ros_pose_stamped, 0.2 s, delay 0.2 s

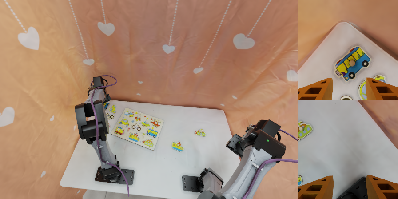R 128 -338 211, 27 -23 -93, -65 -76 0, 34. L 423 416 96, 41 32 -86, 63 -78 0, 33. Camera -109 62 811, 63 3 -78, 9 -100 3
right_pose: {position: {x: 0.1283, y: -0.3376, z: 0.2105}, orientation: {x: 0.923, y: -0.338, z: 0.172, w: 0.063}}
right_gripper: {position: 0.0337}
left_pose: {position: {x: 0.4228, y: 0.4161, z: 0.0956}, orientation: {x: -0.908, y: -0.320, z: -0.254, w: 0.087}}
left_gripper: {position: 0.0334}

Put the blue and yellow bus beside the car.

right_pose: {position: {x: 0.1282, y: -0.3376, z: 0.2107}, orientation: {x: 0.923, y: -0.338, z: 0.171, w: 0.063}}
right_gripper: {position: 0.0338}
left_pose: {position: {x: 0.4210, y: 0.4143, z: 0.0976}, orientation: {x: -0.910, y: -0.320, z: -0.251, w: 0.085}}
left_gripper: {position: 0.0343}
